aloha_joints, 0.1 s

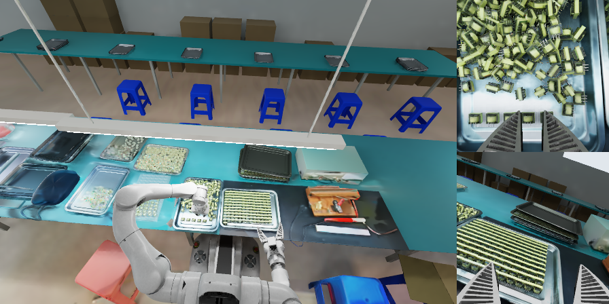R joints -156 5 5 -168 -20 -23 17, 365 -244 156, 93 4 -36, 15 -94 30, 119. L joints -34 46 132 -119 -167 21 63, 439 172 71, 13 9 -99, -3 -100 -9, 29. Camera -93 -12 1260, 68 3 -74, 7 -100 3
[-0.591, 0.801, 2.304, -2.084, -2.920, 0.361, 1.096, 0.24, -2.715, 0.080, 0.084, -2.924, -0.354, -0.397, 0.301, 0.99]

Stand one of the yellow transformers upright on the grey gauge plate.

[-0.577, 0.708, 2.339, -1.979, -3.020, 0.404, 1.014, 0.24, -2.715, 0.080, 0.084, -2.924, -0.354, -0.397, 0.301, 0.99]
